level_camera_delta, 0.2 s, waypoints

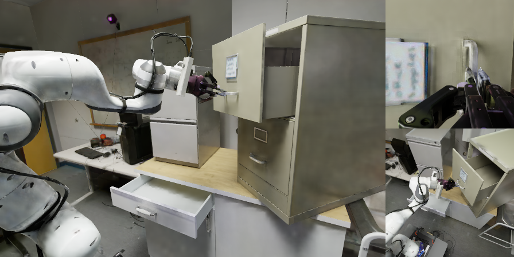R 129 49 762, 95 30 8, -29 95 -10, 12. Camera 586, -1 24 97, 100 5 0

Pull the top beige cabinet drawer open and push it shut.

R563498522500500497489
